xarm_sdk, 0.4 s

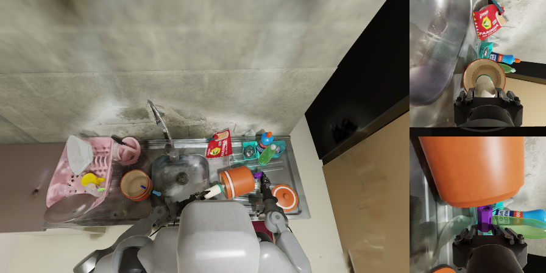R 389 -381 192, 89 -6 -44, 44 -5 90, 33. L 284 -51 217, 41 -90 -16, 23 -7 97, 48. Camera 31 -9 1378, 47 -3 -88, -4 -100 1
right.set_servo_cartesian([388.6, -380.8, 192.4, 116.3, -1.0, 85.4])
right.set_gripper_position(314)
left.set_servo_cartesian([283.6, -50.5, 217.4, 99.3, 10.0, 26.4])
left.set_gripper_position(457)

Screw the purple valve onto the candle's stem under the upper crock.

right.set_servo_cartesian([383.5, -365.9, 196.5, 114.4, 4.6, 83.9])
right.set_gripper_position(195)
left.set_servo_cartesian([309.2, -105.6, 208.4, 95.2, 10.8, 20.6])
left.set_gripper_position(349)
